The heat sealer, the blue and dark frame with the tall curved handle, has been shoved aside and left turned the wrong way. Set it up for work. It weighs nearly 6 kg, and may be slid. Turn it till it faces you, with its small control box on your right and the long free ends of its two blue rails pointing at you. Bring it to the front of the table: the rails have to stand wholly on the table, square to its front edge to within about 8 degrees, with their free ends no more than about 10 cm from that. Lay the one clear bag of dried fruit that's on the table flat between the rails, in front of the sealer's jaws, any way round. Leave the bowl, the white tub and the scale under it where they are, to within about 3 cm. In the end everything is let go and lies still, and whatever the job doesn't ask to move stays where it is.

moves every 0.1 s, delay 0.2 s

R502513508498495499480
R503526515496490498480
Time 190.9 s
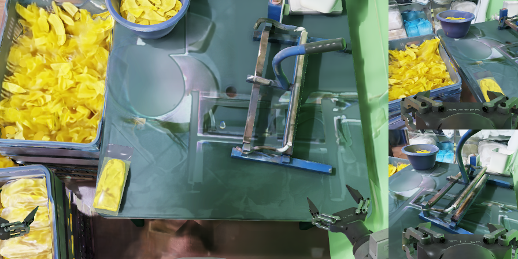C573 R585776295474557578595502530103e593730148 L396776292531559575592501461104e424752164

R505521512497493498485
R505522512497494498500e534497521
R503528515496490497500e543495529
R506533518495489497500
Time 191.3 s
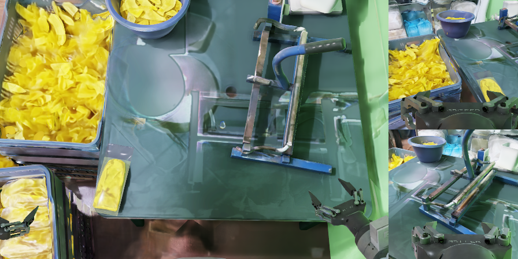C573 R586784300467561572591501541084e604732156 L396776292531559575592501461104e424752164

R507533518495489497500
R507533519496489497500
R507531517496490497500
R506521510497494498500e522494527
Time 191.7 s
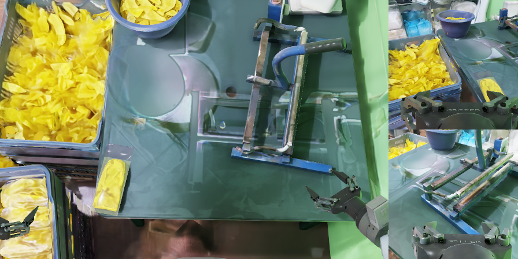C573 R587795306460566563584500554084e617731168 L396776292531559575592501461104e424752164

R505516509498495498500e519493523
R503517508497495498500
R503516509497495499500
R503512507498496499500
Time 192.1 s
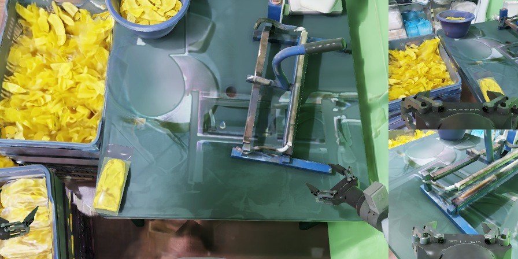C573 R589804311455570556578500563084e626730181 L396776292531559575592501461104e424752164

R504510506499497499500
R502508504499497499500
R502507504
R501506504499498499500
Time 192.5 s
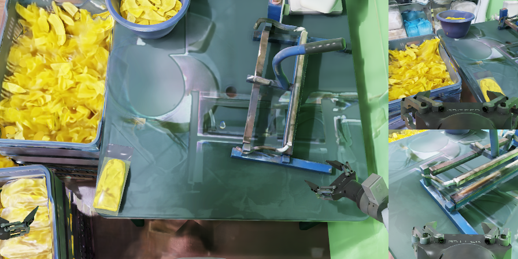C573 R589808313453571552575500566084e629730187 L396776292531559575592501461104e424752164

R501506503
R502506503499498499500
R502505502
R502502502
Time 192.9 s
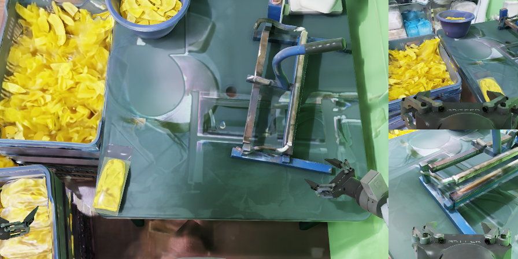C573 R589811315453573550573500568084e630731190 L396776292531559575592501461104e424752164

hold
hold
hold
R503510506499494498500
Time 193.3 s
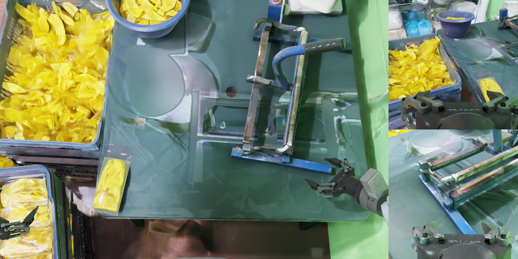C573 R590811315453573550573500569084e631731192 L396776292531559575592501461104e424752164

R506520512498489497500
R511524515497487495500
R510525513496485493500
R508521510497484493494
R506517507497484494494
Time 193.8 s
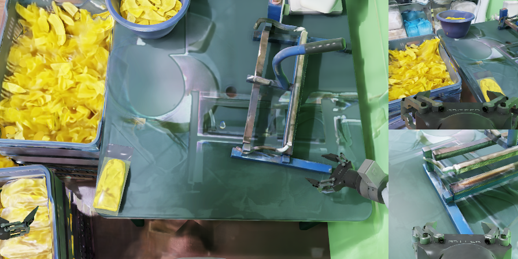C573 R591819319449577539560499580084e633732203 L396776292531559575592501461104e424752164

R504514503496484494481
R502511503496484494484
R500508502497485494475
R500506502497486494483
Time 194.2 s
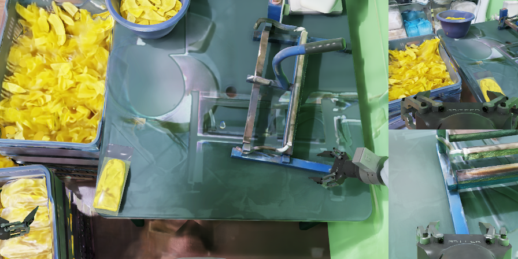C573 R593826320450584522538499593070e633734218 L396776292531559575592501461104e424752164

R499505502498489496481
R498504503499492498489
R499504500499496499460
R499501501500499500460
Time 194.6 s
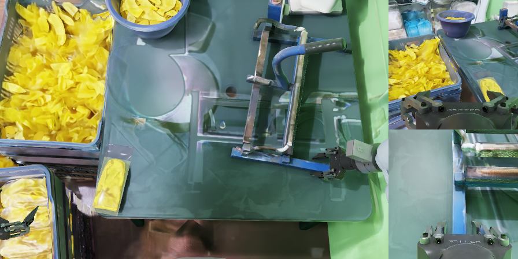C573 R593829320453588509518500598043e631735227 L396776292531559575592501461104e424752164

R499501500500500500470
R499501500500500500475
R499500500500500500475
R499500500500500500475
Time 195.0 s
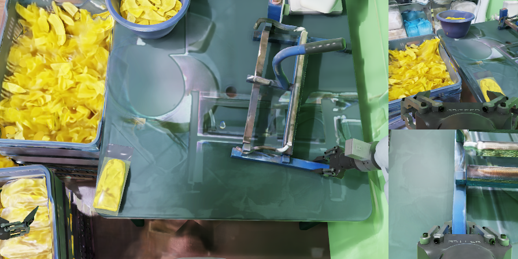C573 R593829320453588508518500598026e631735228 L396776292531559575592501461104e424752164

R497498502
R494495504
R490493504
R487492505
R484491505501500502490
R481491504e503496502
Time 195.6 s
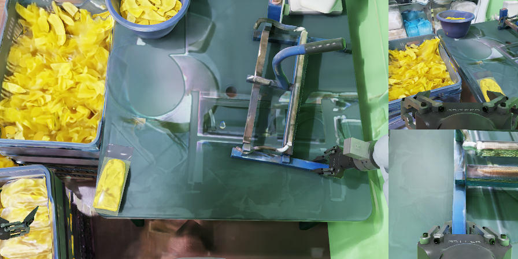C573 R593829320456589507519501598026e631735228 L396776292531559575592501461104e424752164

R478491504502501502490e503496500
R477492503502501502490
R475491503502502503490
R475491503501502503490
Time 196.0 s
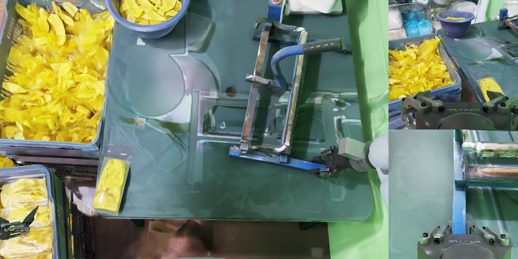C573 R590828320457590508521501598026e632734228 L396776292531559575592501461104e424752164

R473491503501502503490
R500500500500500500490
R500500500500500500490
R505500501
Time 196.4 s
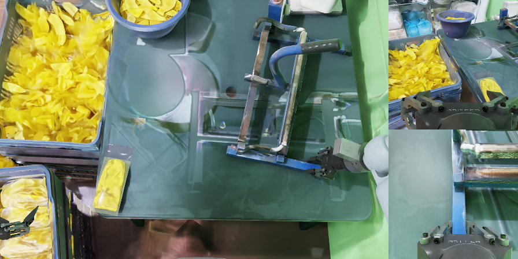C573 R588828320457590510524501597026e632734227 L396776292531559575592501461104e424752164

R505500501
R504500501
R504500501
R504500501
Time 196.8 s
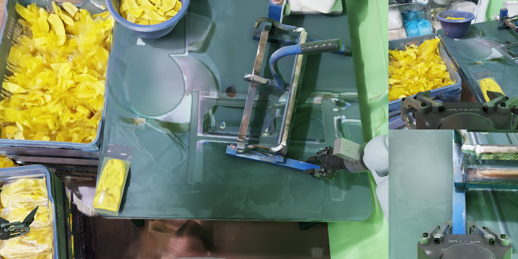C573 R587828320456590510524501597026e632734227 L396776292531559575592501461104e424752164

R500499501500499500490
R496498501501498500490
R494497502
R491496502
R488496501
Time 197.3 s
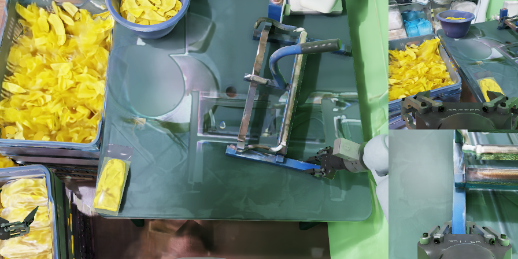C573 R587828320457590509523501597026e632734227 L396776292531559575592501461104e424752164

R485495501
R482495500501500502490
R479495500501501503490
R477495499501501503490
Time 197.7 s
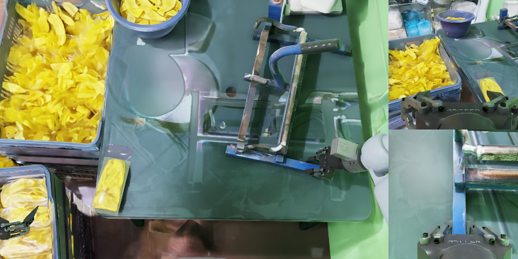C573 R587828320459591510524500597026e632734227 L396776292531559575592501461104e424752164

R475495499500501503490
R474495499500500504490
R474495499501500504490
R474496499501501503490
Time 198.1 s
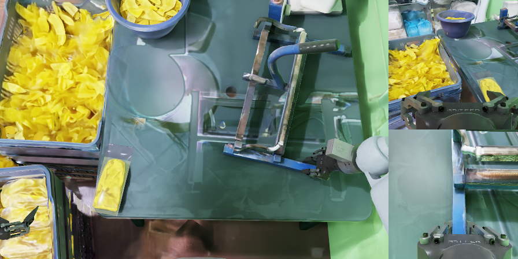C573 R584828320460591511528500596026e632735226 L396776292531559575592501461104e424752164

R500500500500500500490
R500500500500500500490
R503500500
R503500500
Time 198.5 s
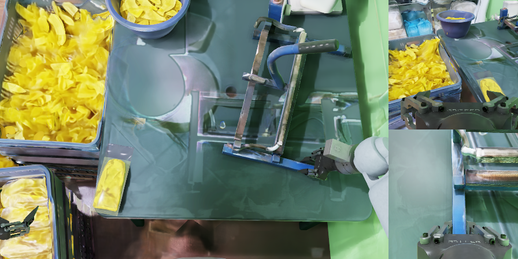C573 R584827320460591512528500596026e631735226 L396776292531559575592501461104e424752164

hold
hold
hold
L510503511498501501500
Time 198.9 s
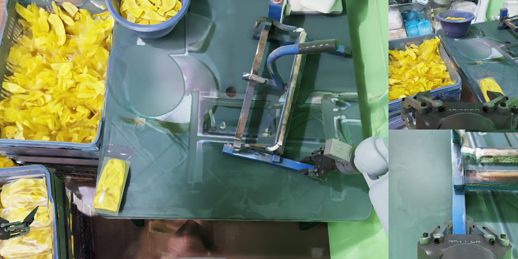C573 R584827320460591512529500596026e631735226 L396776292531559575592501461104e423752164

L521505521497503502500
L522502520498504502500e483495506
L521503520498503501500e481494506
L523507522496503502500
L528506526496504502500
